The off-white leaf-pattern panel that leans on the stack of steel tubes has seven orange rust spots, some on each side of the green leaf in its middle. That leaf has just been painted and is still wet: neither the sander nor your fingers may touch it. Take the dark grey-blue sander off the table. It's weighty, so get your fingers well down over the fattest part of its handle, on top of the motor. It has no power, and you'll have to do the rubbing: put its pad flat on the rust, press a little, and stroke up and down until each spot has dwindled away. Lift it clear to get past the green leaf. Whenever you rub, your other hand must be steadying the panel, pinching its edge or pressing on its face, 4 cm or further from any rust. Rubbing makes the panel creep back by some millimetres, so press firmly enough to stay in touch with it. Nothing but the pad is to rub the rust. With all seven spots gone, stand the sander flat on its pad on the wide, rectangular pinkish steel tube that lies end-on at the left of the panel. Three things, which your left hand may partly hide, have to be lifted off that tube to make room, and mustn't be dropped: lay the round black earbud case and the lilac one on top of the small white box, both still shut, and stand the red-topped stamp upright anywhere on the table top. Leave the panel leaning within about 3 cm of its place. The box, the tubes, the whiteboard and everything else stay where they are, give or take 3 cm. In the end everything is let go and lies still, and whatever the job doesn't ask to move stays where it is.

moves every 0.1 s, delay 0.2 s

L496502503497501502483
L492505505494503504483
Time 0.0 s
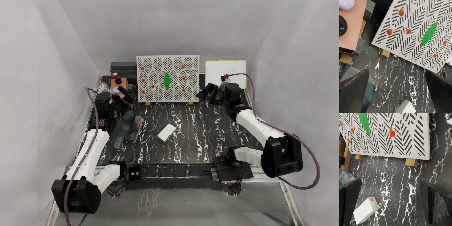C560 R547674380452539579580557520091 L442662366505538593579442520090

L486508510489505508488
L481506514486508511500
L478503517484510514500
L477506515482512515500
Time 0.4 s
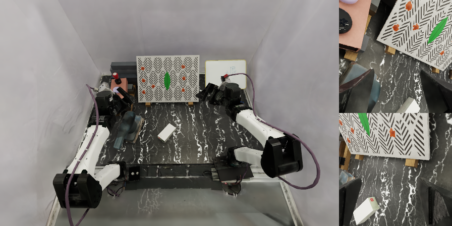C560 R547674380452539579580557520091 L441666367505544589580445523074

L477511513481513516500
L477514510480513516500
L476514509479513516500
L476514509478513516500
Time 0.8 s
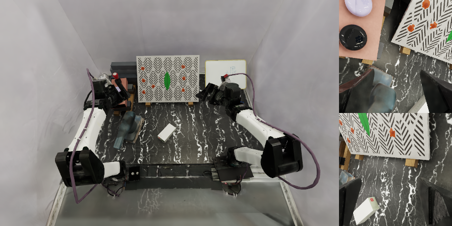C560 R547674380452539579580557520091 L433669374504562579588461526074

L474513509479513515500
L475513506480511515500
L479510501483509512500
L481507498486507511500
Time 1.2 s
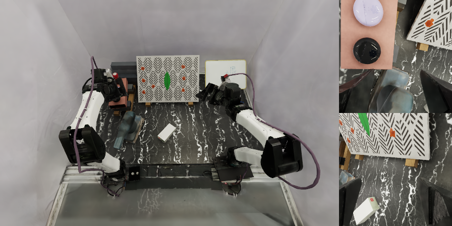C560 R547674380452539579580557520091 L427673380504577564595478521074

L482504498488506510500
L482503500489505509500
L483502501491505508500
L485502500492504507500
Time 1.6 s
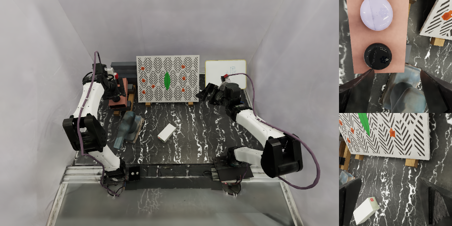C560 R547674380452539579580557520091 L423676382501585553598489517074

L486501498493503506500
L486500500493503506500
L486500501493503506500
L488500500494503505500
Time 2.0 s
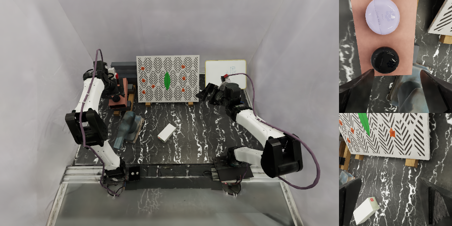C560 R547674380452539579580557520091 L420678383498588547599495514074

L490499498496502504500
L492498496497501503500
L493495497
L493495499
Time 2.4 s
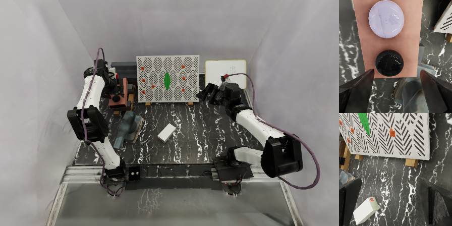C560 R547674380452539579580557520091 L418680384497590542599498511074

L493495500
L494496500
L496499499
hold
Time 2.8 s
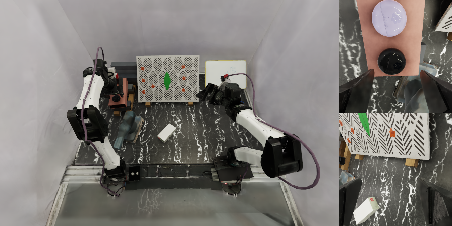C560 R547674380452539579580557520091 L417678383495591542599500511074

hold
hold
hold
hold
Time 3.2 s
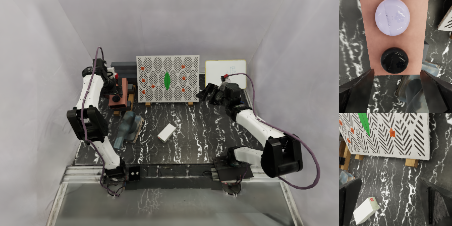C560 R547674380452539579580557520091 L416678383495591541599501511074

hold
L500505502
L499509503
L499513503
L499513503
L498515503
L498515504501499500500
L498516504
L498517504
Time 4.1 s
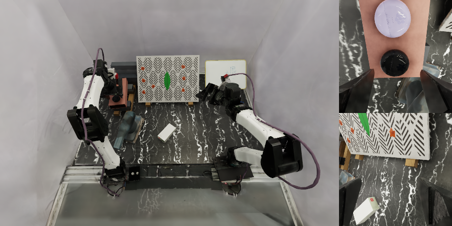C560 R547674379452539579580557520091 L416680383495591541599501511074

L498514504
L498510503
L499509502
L499508501
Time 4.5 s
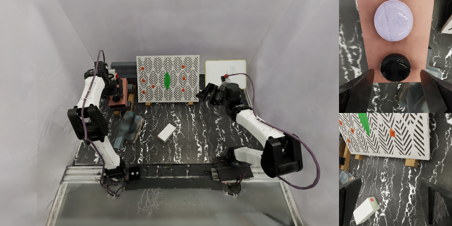C560 R547674379452539579580557520091 L416683384495591541599501511074

L500507501
L500507501
L500506500
L500503501
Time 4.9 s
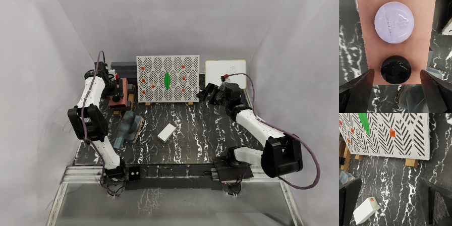C560 R547674379452539579580557520091 L416684384494591542599501512074

hold
hold
hold
hold
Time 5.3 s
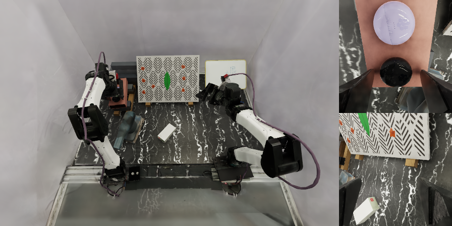C560 R547674379452539579580557520091 L416685385494591542599501512074

hold
L500500499500499500460
L500500499500499500460
L500500499500500500460
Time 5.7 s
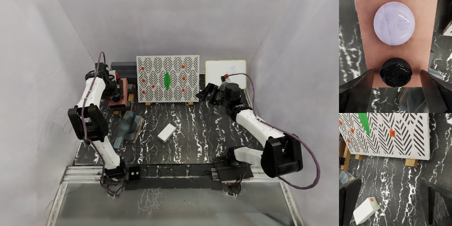C560 R547674379452539579580557520091 L416685385494590542599501512068

L500500499500500500460
L500500499500500500460
L500499500500500500460
L502487499
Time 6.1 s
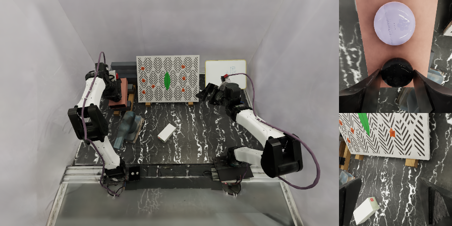C560 R547674379452539579580557520091 L416685385494591542599501512050

L503475498
L516472492500503500490
L530472487500507500490
L542480479499510499490
L537481480499508499490
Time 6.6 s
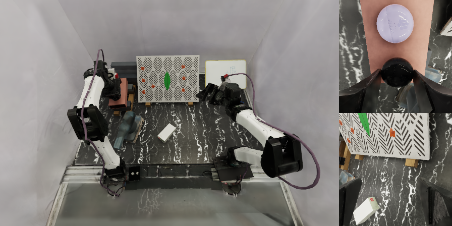C560 R547674379452539579580557520091 L416681385494590543599501512050

L537483478500508499490
L537487478501508499490
L542492474500510499490
L538492479501509500490
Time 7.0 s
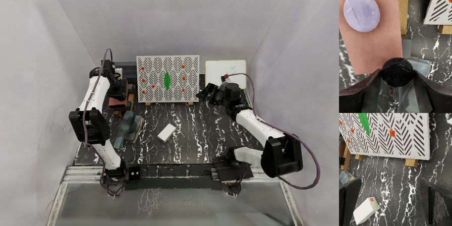C560 R547674379452539579580557520091 L427679381498591542600501503050

L539489482502509500490
L538489482503508500490
L542491480502509500490
L535490484503508499490
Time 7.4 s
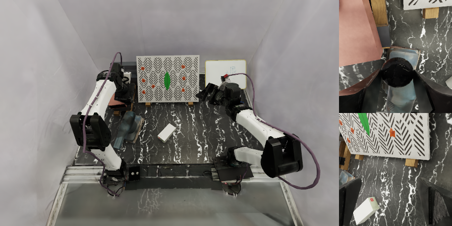C560 R547674379452539579580557520091 L438679374502592540600501493050

L537489485503508499490
L537490483503508499490
L542491481503509499490
L536491483503508499490
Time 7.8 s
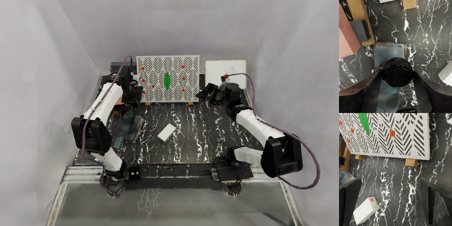C560 R547674379452539579580557520091 L449679369506592539599501484050

L536490484504508499490
L536491484503508499490
L540492481503509499490
L535492484503507499490
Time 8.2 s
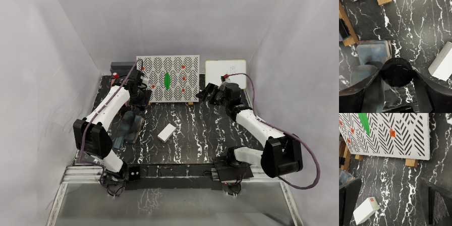C560 R547674379452539579580557520091 L461679363510592538597501474050

L536492483503507499490
L535491483503507499490
L540491481503508499490
L534491484503507499490
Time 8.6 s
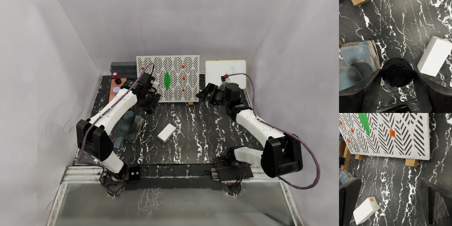C560 R547674379452539579580557520091 L472679358513592537594501465050

L535494484503507499490
L535497485503507499490
L540500484503508499490
L535501487502507499490
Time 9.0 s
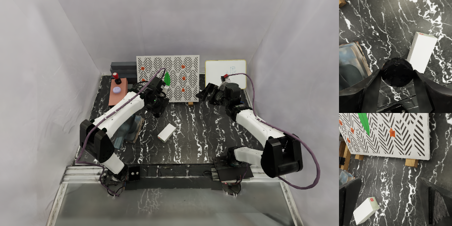C560 R547674379452539579580557520091 L483679352516592536590501457050

L531513489501506499490
L526524492501505499490
L527533492501505499490
L522528494501504500490
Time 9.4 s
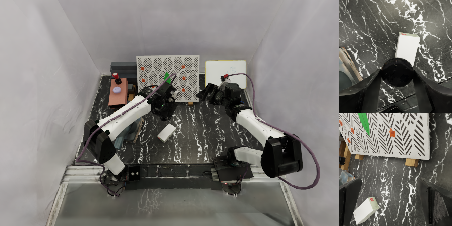C560 R547674379452539579580557520091 L493680347520591536586501449050

L520529497502503499490
L514528502503502498490
L510530502503501498490
L509527503503501499490
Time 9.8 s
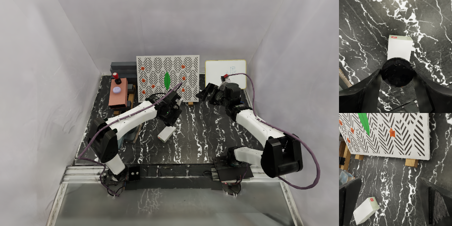C560 R547674379452539579580557520091 L498691344521592534584501446050

L510521504503501498490
L509516505503500498490
L508513504503500498490
L507511503
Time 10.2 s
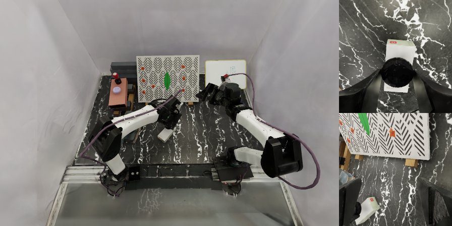C560 R547674379452539579580557520091 L498700344521592534584501446050

L506510502
L506510501
L505510500
L504510500
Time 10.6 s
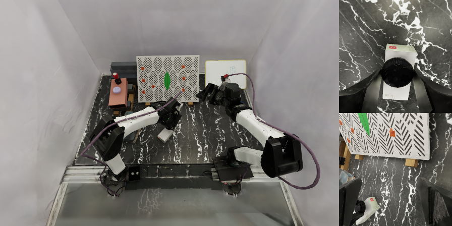C560 R547674379452539579580557520091 L499704345522591536584501446050

L504507499
L505504500
L505502500
L504502499
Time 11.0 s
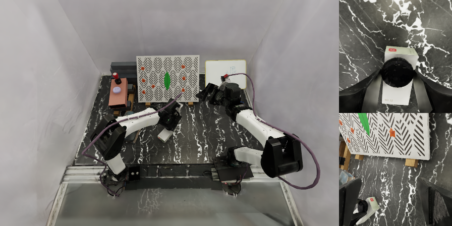C560 R547674379452539579580557520091 L499706345522591536584501446050

L504501499
L503501498
L503501498
L502501499
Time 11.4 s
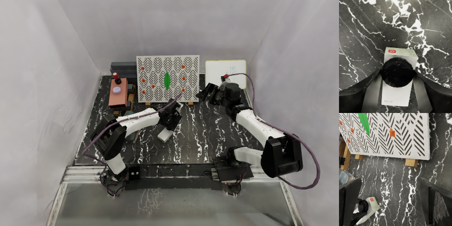C560 R547674379452539579580557520091 L499706345522590536584501446050

hold
hold
hold
hold
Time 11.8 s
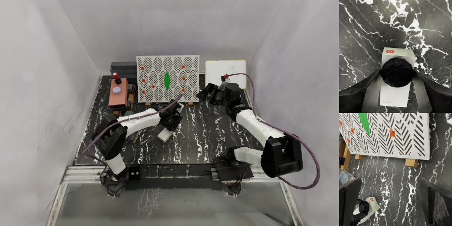C560 R547674379452539579580557520091 L500707344522590536584501446050

L500499500500500500519
L500499500500500500519
L500499500500500500518
hold
hold
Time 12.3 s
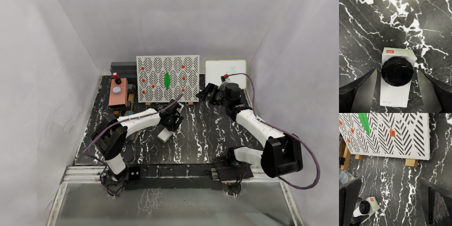C560 R547674379452539579580557520091 L500707345522590536584501446066

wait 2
L500487500500499500500
L500475500500497500500
L500451501500493500500
L499430502501490499500
L490419504502487499500
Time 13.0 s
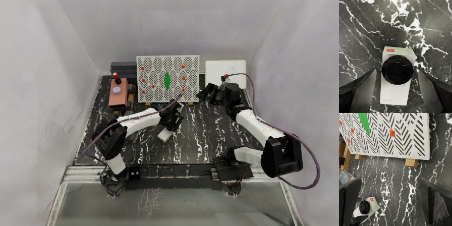C560 R547674379452539579580557520091 L500705345521591536585501447067

L477416503501485500500
L463435505499486502506
L454453508498486503506
L447469510497487504505
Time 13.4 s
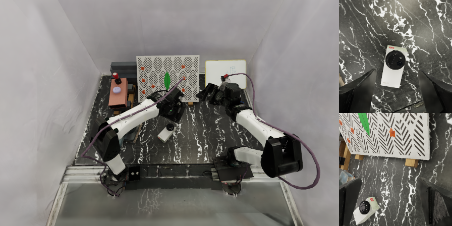C560 R547674379452539579580557520091 L502683349521588542590500456068

L457479506497491504500
L461481508499493502500
L462483512501494501500
L456484517501494500500
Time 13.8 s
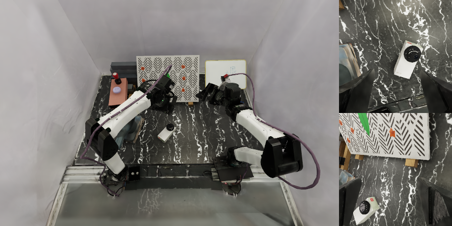C560 R547674379452539579580557520091 L490675354513590542595501468073

L463485514502496500500
L464485514502497499500
L466486514502498499500
L462486517502498498500
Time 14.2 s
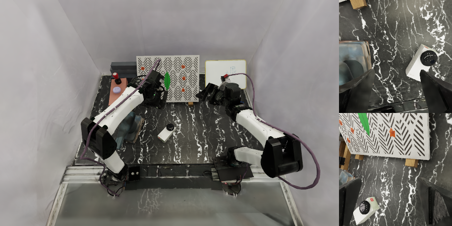C560 R547674379452539579580557520091 L479674359508590543597503477073

L467486515503498498500
L468486516503499498500
L470486518503500498500
L465486523504498498500
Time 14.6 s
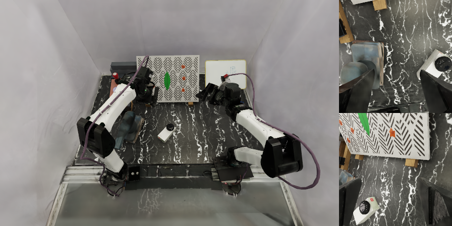C560 R547674379452539579580557520091 L467674365504590543599503485073

L470489521503498498500
L471494521502499499500
L471497522501499499500
L465496526502498499500
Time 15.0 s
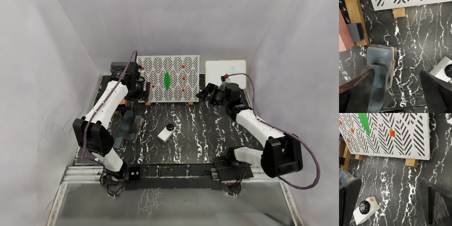C560 R547674379452539579580557520091 L456671370501589546600503491073

L470495522
L470494522502499499500
L470494523503499498500
L465493527503498498500
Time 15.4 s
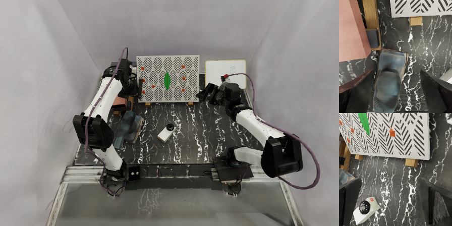C560 R547674379452539579580557520091 L446672377498589545600503497073

L469495520
L469495521502499499500
L470496520501499499500
L465495523501498499500
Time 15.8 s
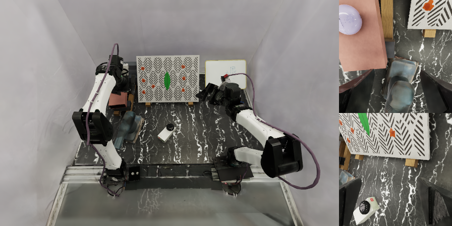C560 R547674379452539579580557520091 L435672384496588547600502504073

L469497517500498499500
L471501515499498499500
L475503513499499499500
L477504515500500498500
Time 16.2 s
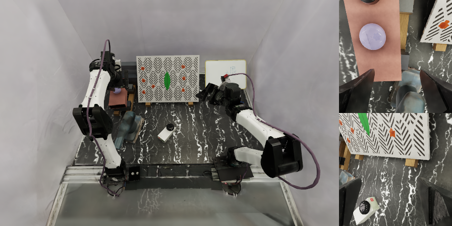C560 R547674379452539579580557520091 L425672392493587548600502510073

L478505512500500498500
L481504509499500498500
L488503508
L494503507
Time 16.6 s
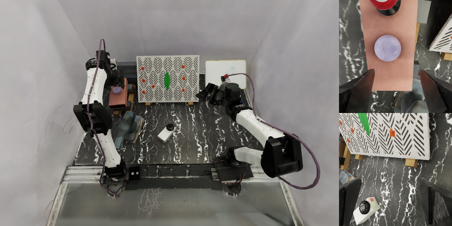C560 R547674379452539579580557520091 L417674396492588548599502514073

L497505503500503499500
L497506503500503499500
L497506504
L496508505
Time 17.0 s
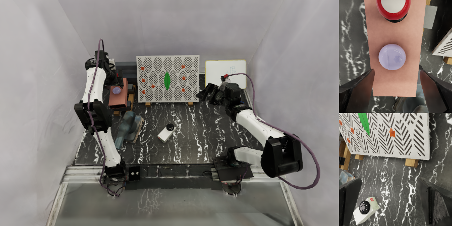C560 R547674379452539579580557520091 L415676398491588547599502515073

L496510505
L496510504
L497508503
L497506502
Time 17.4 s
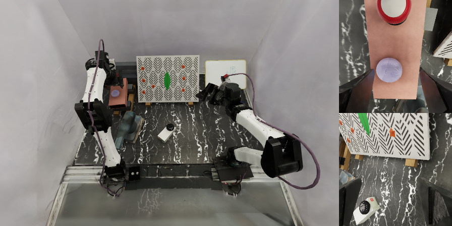C560 R547674379452539579580557520091 L415677399491588548599502514073

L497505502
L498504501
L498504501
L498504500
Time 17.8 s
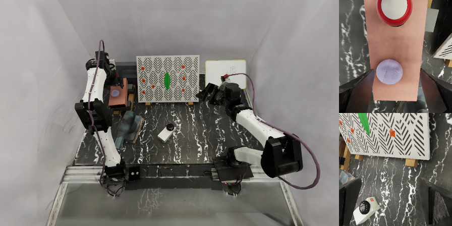C560 R547674379452539579580557520091 L415677400491587548599502514073

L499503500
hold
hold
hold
